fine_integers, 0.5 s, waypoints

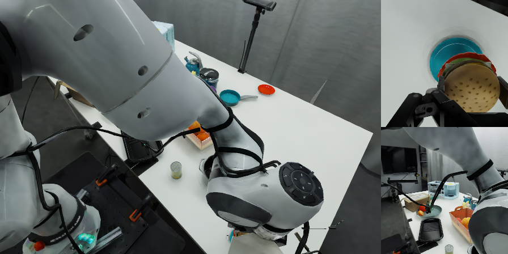R 299 -442 87, 0 0 -100, -27 96 0, 67. Camera 99 -391 698, 51 41 -75, 62 -78 0
29861,-44236,8671,4229,-31087,16,6663

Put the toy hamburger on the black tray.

31678,-23765,13612,9349,-29970,86,2594
